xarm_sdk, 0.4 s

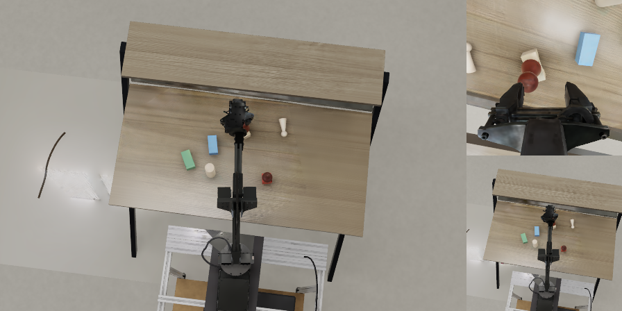R 404 21 133, 0 1 -100, -24 97 1, 49. Camera -116 0 2019, 22 1 -98, 6 -100 0
arm.set_servo_cartesian([404.1, 21.3, 133.3, 179.6, 0.3, -166.2])
arm.set_gripper_position(837)

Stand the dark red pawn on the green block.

arm.set_servo_cartesian([414.9, 5.9, 125.2, 179.6, 0.0, -165.0])
arm.set_gripper_position(844)
